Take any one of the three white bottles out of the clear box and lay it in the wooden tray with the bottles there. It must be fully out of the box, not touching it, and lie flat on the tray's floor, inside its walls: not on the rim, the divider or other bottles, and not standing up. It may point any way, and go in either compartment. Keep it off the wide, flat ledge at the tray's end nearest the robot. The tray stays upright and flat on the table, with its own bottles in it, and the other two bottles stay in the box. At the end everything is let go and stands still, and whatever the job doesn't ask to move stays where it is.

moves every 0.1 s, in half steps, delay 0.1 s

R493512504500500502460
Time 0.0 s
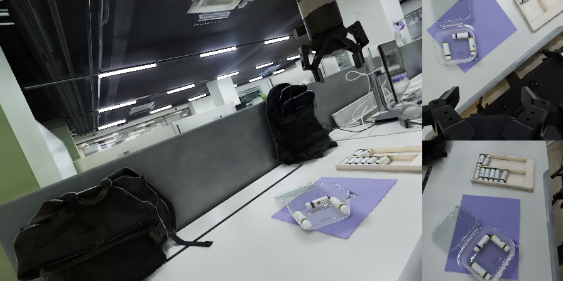C503 R588497378501600503599500483085

R484526508501498504460
R463560518500496506460
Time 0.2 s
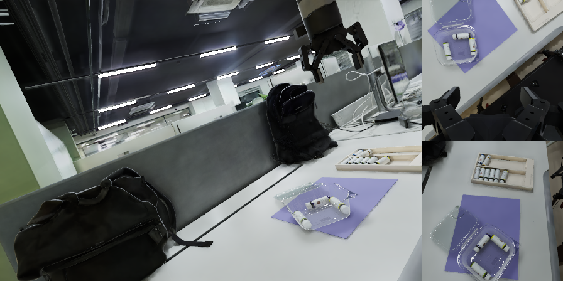C503 R587499379500600503599501483069

R446586524499494511463
R431614530499492513477
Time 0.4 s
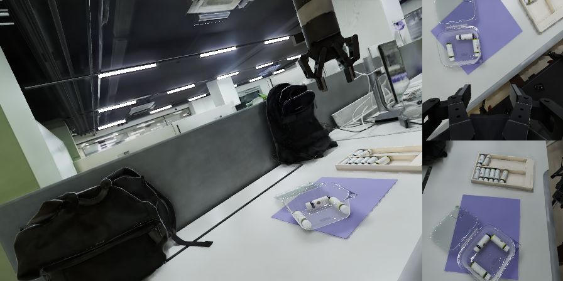C503 R583506381497600503599503485042

R425622531500492515490
R422628532500492515500
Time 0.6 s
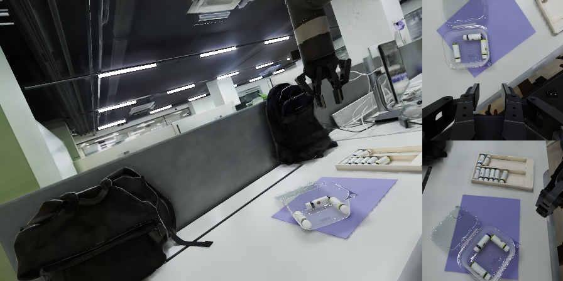C503 R576516385492600504599508488032

R422628532498492515500
R423628532498492515500
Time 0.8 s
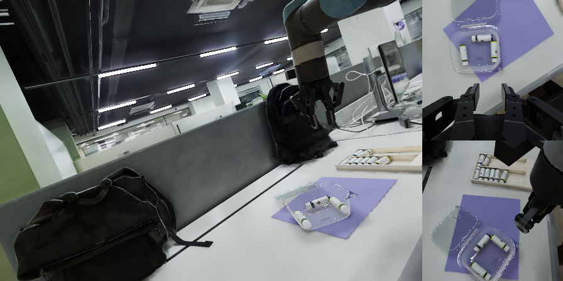C503 R569527388487599504599513490032

R423628532498492515500
R425626531498492515500
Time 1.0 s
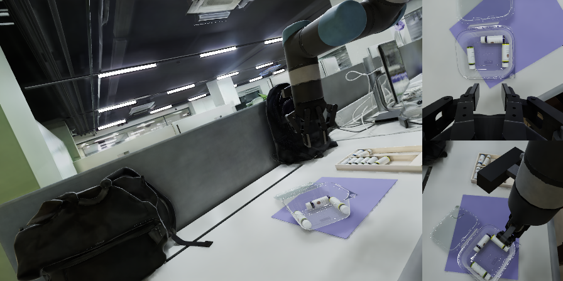C503 R562539392482598503598518493032

R423628532498492515500
R429620528497492513500
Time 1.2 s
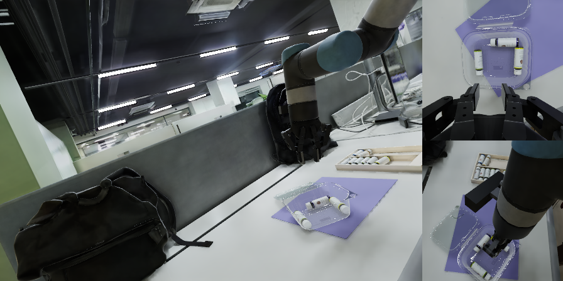C503 R555550396477597503597523495032

R434612523497492513500
R454580514496494509500
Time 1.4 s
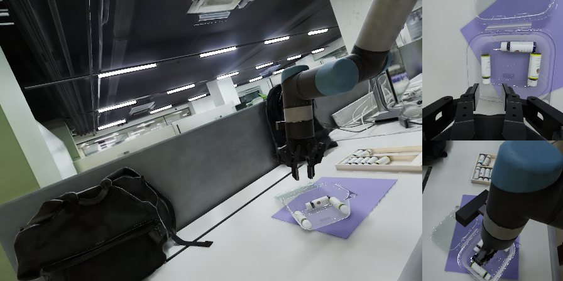C503 R549560398473596502596527498032

R469556510498496507500
R486524503
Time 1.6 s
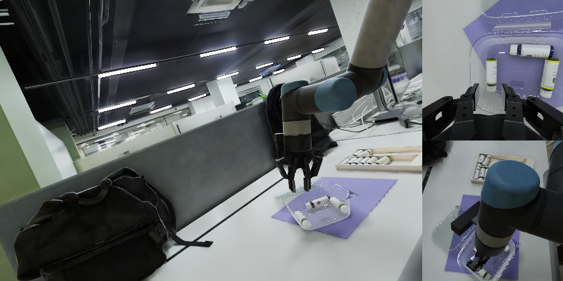C503 R546565400471596501596529498032

R494512500
R499502496
